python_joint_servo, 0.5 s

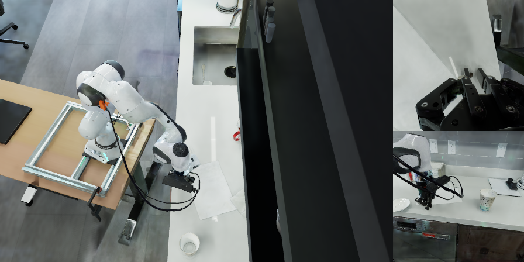R joints -2 4 -11 -139 2 144 -104, 471 -113 13, -2 -1 -100, -100 2 2, 21. Camera 758 -748 1570, -17 52 -84, 95 31 0
arm.servo_j([-0.036, 0.074, -0.191, -2.435, 0.028, 2.511, -1.809])
arm.gripper.move(0.021)

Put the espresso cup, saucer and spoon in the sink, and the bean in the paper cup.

arm.servo_j([-0.037, 0.082, -0.189, -2.439, 0.062, 2.534, -1.809])
arm.gripper.move(0.000)
